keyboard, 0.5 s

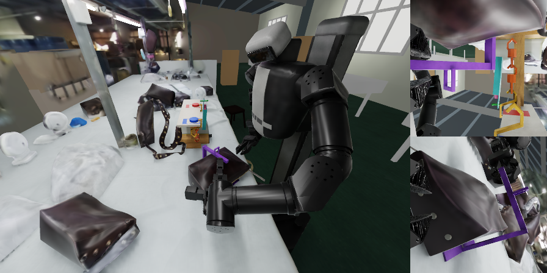R 208 586 767, -65 18 -74, -67 34 66, 27. L 66 485 568, 7 -1 100, 0 -100 -1, 28. Camera 662, 0 52 86, 100 1 0

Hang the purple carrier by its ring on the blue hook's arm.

R> a51 r70 w99 i5 q2 j16
